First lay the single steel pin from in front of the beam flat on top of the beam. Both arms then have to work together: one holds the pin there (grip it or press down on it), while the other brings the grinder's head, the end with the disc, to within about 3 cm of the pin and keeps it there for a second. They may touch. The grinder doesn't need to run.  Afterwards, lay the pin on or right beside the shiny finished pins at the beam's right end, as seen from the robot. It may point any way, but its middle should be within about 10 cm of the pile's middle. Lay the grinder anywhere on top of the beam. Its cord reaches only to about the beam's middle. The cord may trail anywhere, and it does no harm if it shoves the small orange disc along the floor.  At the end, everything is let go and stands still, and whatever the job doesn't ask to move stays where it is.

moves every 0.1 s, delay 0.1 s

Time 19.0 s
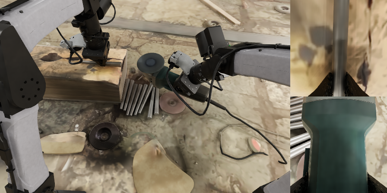C553 R529618354458582538554489583056 L463606368502599515510485598015

R451484488495483522490 L499504497
R452484489495483522490 L499504497
R453483490495484522490 L499504497
R454483491495485522490 L499504497
R455483491495485522490 L499504497
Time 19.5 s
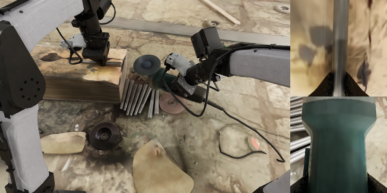C553 R526619354457583537552490585056 L463606368502599515510485598015

R457482492495485521490 L499504497
R458481492496485521490 L499504497
R458481492496485521490 L499504497
R459482491495485521490 L499504497
R460483490495485521490 L499504497
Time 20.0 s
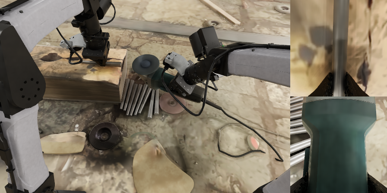C553 R525619355457582537552490585056 L463606368502599515510485598015

R464483487495485521490 L499504497
R468484484495486520490 L499504497
R470485484496487518490 L499504497
R473486486496488517490 L499504497
R476487488497490515490 L499504497
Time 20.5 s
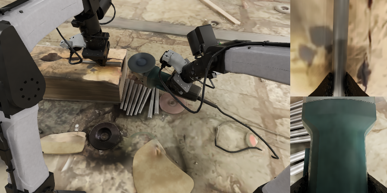C553 R521618355450580533549494587056 L463606368502599515510485598015

R478488489497491514490 L499504497
R481489491498492513490 L499504497
R483489492498492511490 L499504497
R485490494499493510490 L499504497
R487491496500494509490 L499504497
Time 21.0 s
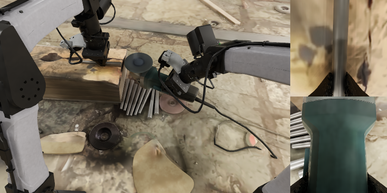C553 R518617353445578530546499589056 L463606368502599515510485598015

R490492497500496507490 L499504497
R492493499501497506490 L499504497
R494495501501498504490 L499504497
R496496502502499503490 L499504497
R497496503502499502490 L499504497
